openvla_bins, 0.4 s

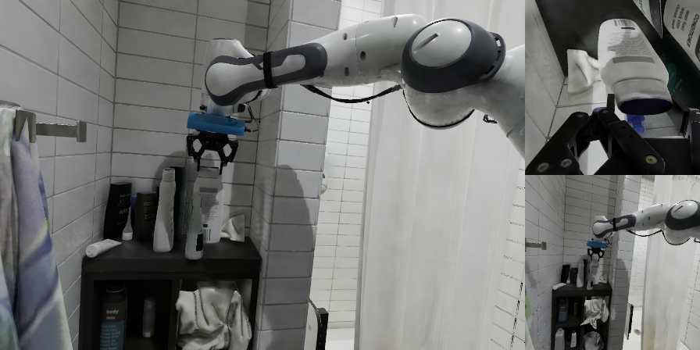R -152 -16 835, -17 89 43, -98 -14 -12, 56. Camera 289, 9 -99 -7

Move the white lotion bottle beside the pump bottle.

126 135 128 129 125 128 50
